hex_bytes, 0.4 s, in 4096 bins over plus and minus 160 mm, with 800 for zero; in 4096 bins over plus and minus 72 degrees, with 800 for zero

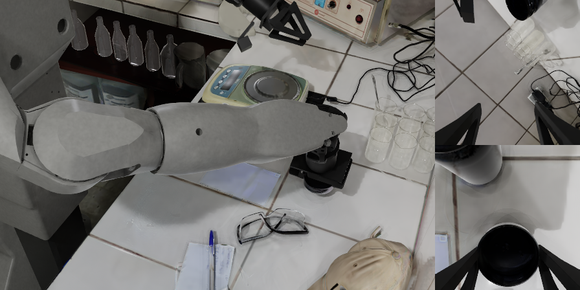R 211 815 736, 14 94 31, 91 0 -42, 62. L 181 625 966, 77 46 -44, 2 68 74, 59. Base. Head 0 59. Camera 859, 0 70 71, 100 0 0

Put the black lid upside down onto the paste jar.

89C6BC3849389D383BC429187867E38358AD76F4C2800800800800800
